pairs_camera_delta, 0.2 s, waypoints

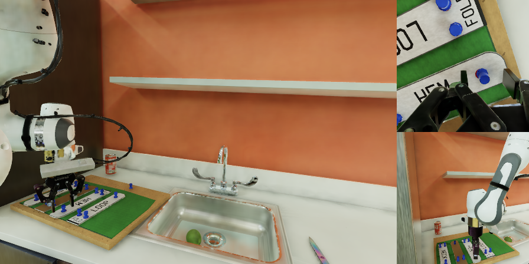R -462 253 660, -5 99 16, -69 8 -72, 46. Camera 532, 5 -99 -16

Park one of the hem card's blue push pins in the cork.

position x=+0 y=+1 z=+2 rotation rx=+0.0 ry=+0.2 rz=+0.1 grip=+1
